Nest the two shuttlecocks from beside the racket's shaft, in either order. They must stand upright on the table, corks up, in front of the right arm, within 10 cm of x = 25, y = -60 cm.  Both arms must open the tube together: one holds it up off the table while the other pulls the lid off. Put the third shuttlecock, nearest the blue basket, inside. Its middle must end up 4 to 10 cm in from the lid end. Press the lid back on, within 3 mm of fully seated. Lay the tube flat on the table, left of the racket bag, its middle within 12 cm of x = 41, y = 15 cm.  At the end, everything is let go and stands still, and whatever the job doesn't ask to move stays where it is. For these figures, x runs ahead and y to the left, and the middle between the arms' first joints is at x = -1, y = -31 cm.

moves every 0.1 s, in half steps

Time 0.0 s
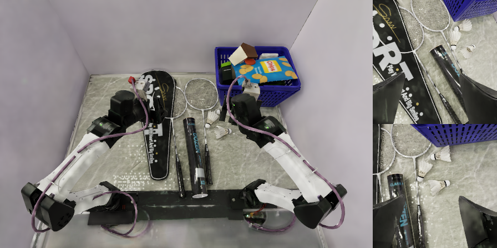C559 R555669368504554584599508490084 L477666368547542578588472461084

R513500496 L517516494493494505500
R525500493 L532530488487490508500
R548500484 L566562474473478519500
R567496478 L587584467462468525500
R564494476 L598594462458456531500
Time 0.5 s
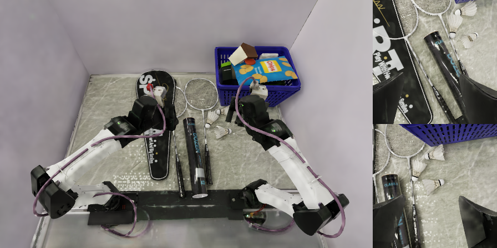C559 R563669366506554584599510487084 L491677363540557571592476468084

R549496480500494498500 L593598464455446533500
R520502488499490496500 L583602462455440537500
R505508495497490496500 L582602460455438539500
R496506498499492496500 L570608459459442537500
R498504498498494498500 L556614457463446536500
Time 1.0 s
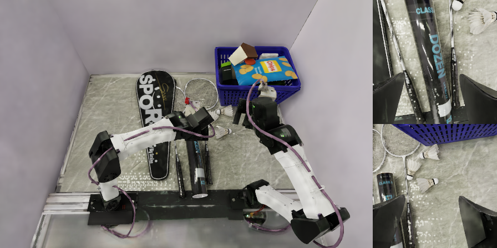C559 R567668364505554584599509489084 L516700355508583556600492497084

L517600464474460527500
L491578477488472519500
L475536487496482512500
L479510493501490508500
L482502496503494506500
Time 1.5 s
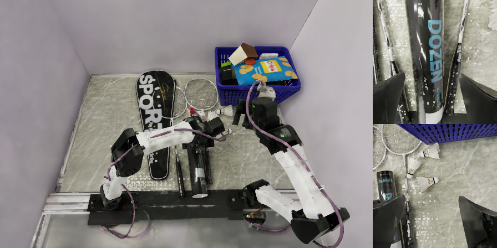C559 R567669364503554584599508491084 L519712352496588548599499511084

L482502498503496508500
L482502498503496508500
L480500497503498508500
L484500498503498508500
L486500496503500506500
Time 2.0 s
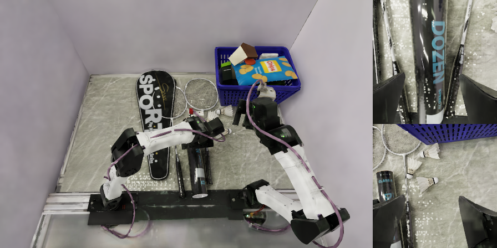C559 R567669364503554584599508491084 L517713352493587549599500513084

L492498497
L496498498
L500496498
L500494500
L500494500
L500494500
L502494500
L502494500
L502494500
L502494500
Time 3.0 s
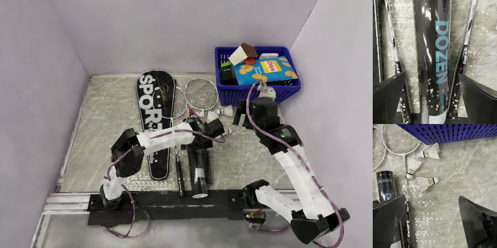C559 R567669364503554584599508491084 L516713352492587549599502513084

L502496500
hold
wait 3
L501518496
L501536492
L501556492
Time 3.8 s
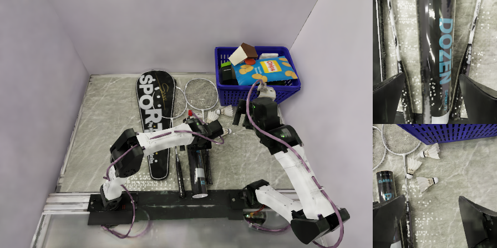C559 R567669364503554584599508491084 L515715351490587549599504513084

L509562495
L514546500
L518542504503498494500
L517542506503498494500
L513546506
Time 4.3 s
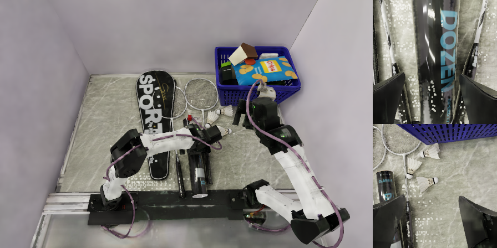C559 R567669364503554584599508491084 L515722350492587549599503512084

L510546503
L510544503
L510542503
L508546503
L506550503
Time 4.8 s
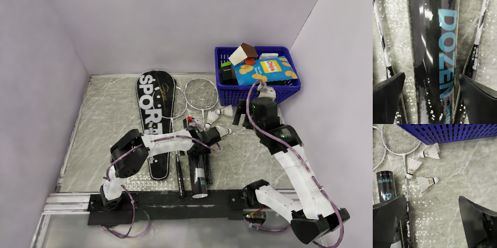C559 R567669364503554584599508491084 L516725350493586550599501512084

L504552502
L504548501
L502542500
L504536501
L502532500
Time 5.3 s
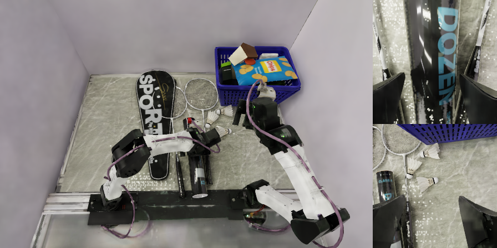C559 R567669364503554584599508491084 L516727350493586550599501512084

L502532500
L502532500
L500530500
L500518500
L500504500
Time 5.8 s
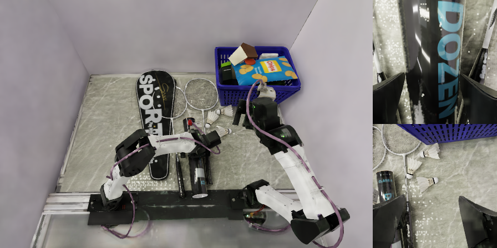C559 R567669364503554584599508491084 L516732350491587549599503513084

L502496500
L502496500
hold
hold
L500496502
L500496502
L500496502
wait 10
L500498502500500500460
L500498502500500500460
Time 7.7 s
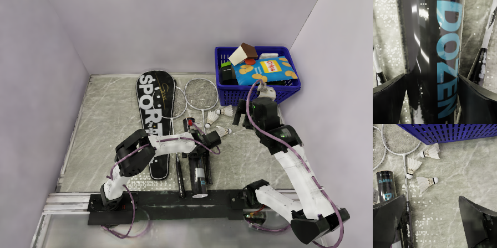C559 R567669364503554584599508491084 L516732350491587549599503513069

L502498502500498500460
L502498502500498498460
L502498502500500498460
L504498502500500498460
L502474502
L500450500
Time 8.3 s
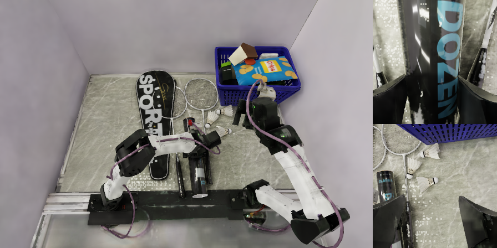C559 R567669364503554584599508491084 L516731350491587549599503513065

L486406514506512503490
L469368524509526507490
L438368542516548514490
L413382561523564521490
L396412573527576528490
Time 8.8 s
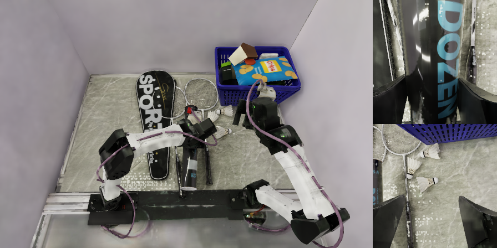C559 R567669364503554584599508491084 L509711356499583556600505494065

L392442573528582534490
L410454575530588534490
L426454573530594532490
R487518506502504502500 L440452571529598528490
R472538515504508502500 L449452568529598526490
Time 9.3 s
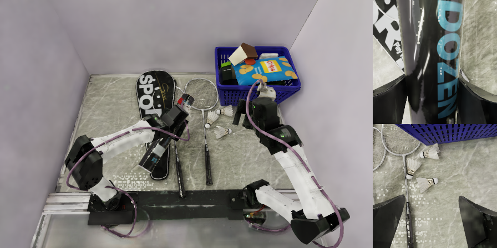C559 R567670364504554584599508490084 L486702368510575565584528454066

R446578527507516507500 L457458565531600524490
R422604540513524512500 L462464562531602524490
R409622551518532516460 L468468558531604522490
R408618561524540519460 L471468557533604522490
R407610567529544524470 L475466553534606520490
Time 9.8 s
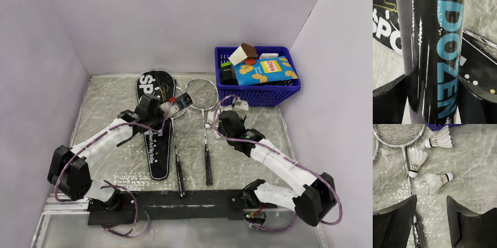C559 R553694368510555583598508483046 L472697378528571565553545428066

R406600571535546527500 L478466550534608520490
R410598571537544529500 L480466548534606518490
R416602570535540527500 L482464544534606518490
R447580564529530524500 L495464536530594514490
R473556557524522519500 L508468529525582509490
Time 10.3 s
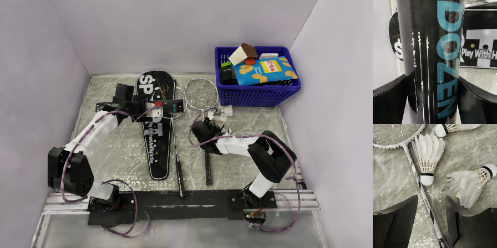C559 R537722379524548584592516464043 L459693388547568556506561421066

R486510543522514517500 L525482513518560502490
R494488528517510512500 L530488502510544497490
R500486514511506505500 L533492498507530493490
R505492507506506501500 L528490500505522491490
R508496503 L524488503505516491490
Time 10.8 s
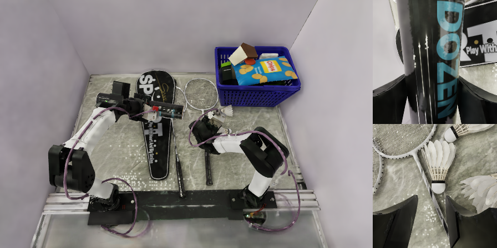C559 R534723384523543587588528463043 L460692389554568549487565425066

R510500499 L524490505503514490490
R508502499 L520490505503512490490
R506502499 L515492506503508490490
R504504499 L510492503503506492490
R502504496 L506494503
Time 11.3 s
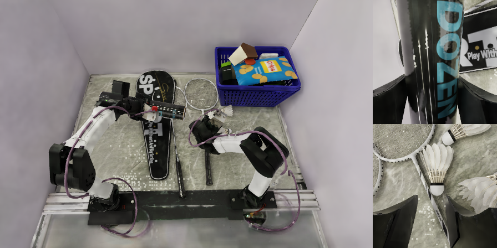C559 R535723385526541587588528461043 L462691389560566546485566426066

R502504498 L503496504
L501498504
hold
hold
hold
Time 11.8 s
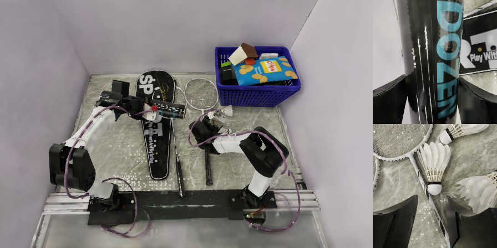C559 R535723384526542587588526461043 L462690390561564547485567427066

hold
L498504498
L498504498
L498504498
L498504498
L498504498
R496498501 L498504498
R496498501 L498504498
R496498501 L498504498
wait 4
R499514510500498500494
R499524520500496500494
R499524522
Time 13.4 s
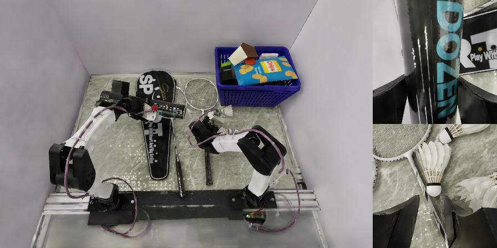C559 R536726386527542586588525460037 L462690390561564547485567427066

R497520524502494502500
R493514523503494504500
R491514523503492504500
R493516519502494502500
R494508513502494502500
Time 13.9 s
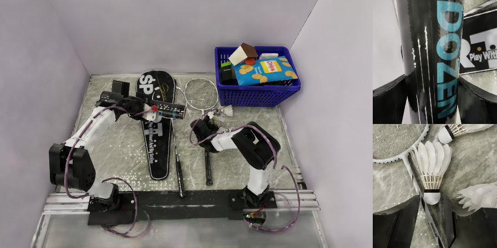C559 R536730389527542587588526460037 L462690389561564547485567427066

R492504513502494502500
R494504513502494502500
R496510514
R496514514
R497512510
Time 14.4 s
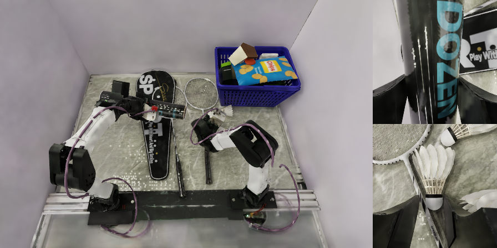C559 R536730392526541588588528461037 L462690389561564547485567427066

R498512504498494500500
R498512498496494498500
R498512498496494498500
R499512496496494498500
R499512496496494498500
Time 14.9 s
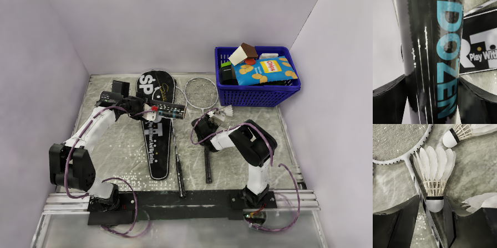C559 R536731393525540588588529462037 L462690389561564547485567427066

R499512496494496497500
R501512494496496498500
R505508495
R505506495
R505506495
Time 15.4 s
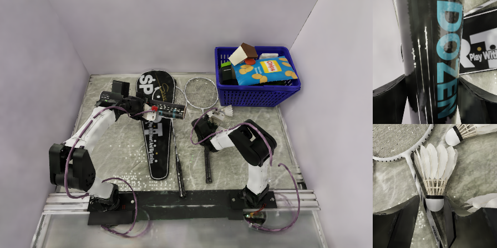C559 R535731393523541588589528464037 L462690389561564547485567427066

R505506495
R505506495
R505506495
R505506495
R505506495
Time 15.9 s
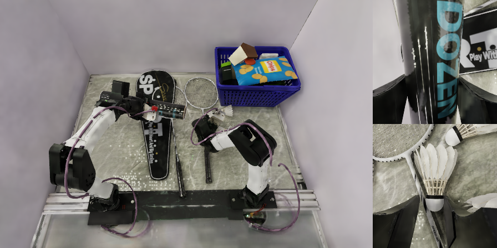C559 R535731393523541588589528464037 L462690389561564547485567427066

R505506495
R505506495
R505506495
R505506495
R504506497
R504506497
R504506497
R504504497
R504506497
R504504497
R504498497
R504492499
R504492499
R504492499
R504492499
R502492500
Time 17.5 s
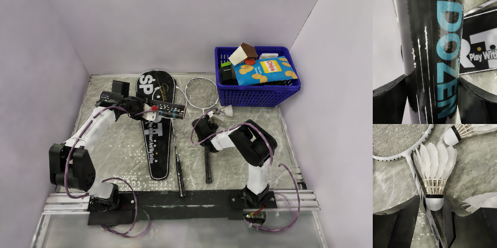C559 R536731392523541588589527464037 L462690389561564547485567427066

R502492500
R500492502500500502464
R499492504502500502464
R499492504502502502472
R499492504504502502472
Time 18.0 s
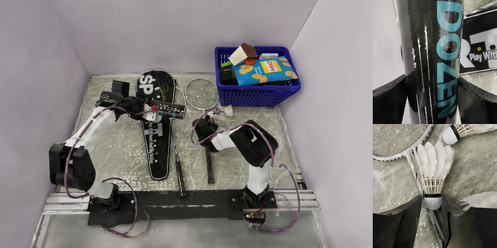C559 R536731392523542588589527464030 L462690389561564547485567427066

R499492504502502500472
R499492504
R499492504
R499492506
R499492506
R499492506
R499492506
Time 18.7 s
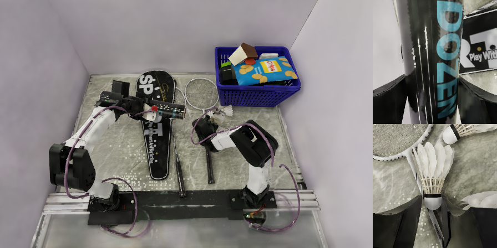C559 R536731391523543587589526464030 L462690389561564547485567427066

R499492506
R499494504
R501496504
R499496504
R501496504
R501496504
R499496504
R499496504
R499496504
R499496504
R500496502
R499496504
R499496504
R502496502
R500496502
R500496502
R502496502
R502496502
R500496502
R500496502504500502514
R500496502504500502514
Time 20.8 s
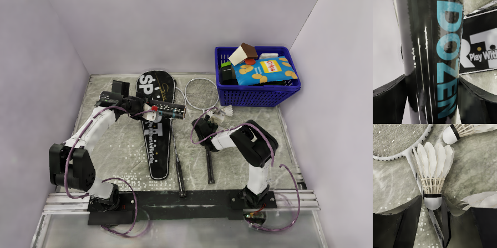C559 R536731391523543587589526463030 L462690389561564547485567427066

R500496502504500502513
R490502501499494504500
R480506497497490506500
R480508495495490505500
R483510494495490505500
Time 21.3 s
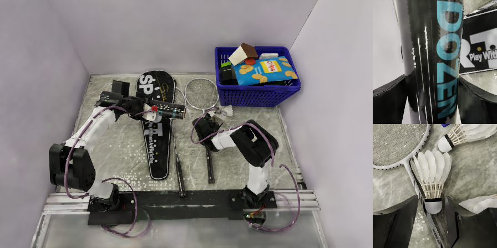C559 R538730393527540588588526461042 L462690389561564547485567427066

R489508495496488512500
R495506493498488516500
R501504492498490518500
R507496495500492516500
R507498495498494512493
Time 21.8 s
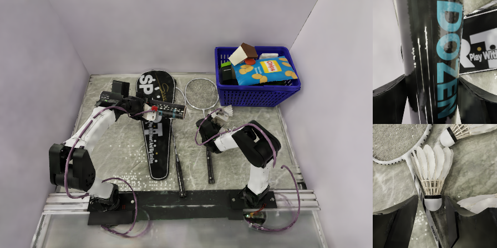C559 R538731392520542589588533465041 L462690389561564547485567427066

R507500495499496508493
R503500494498496504495
R499498496
R499498496
R499498496
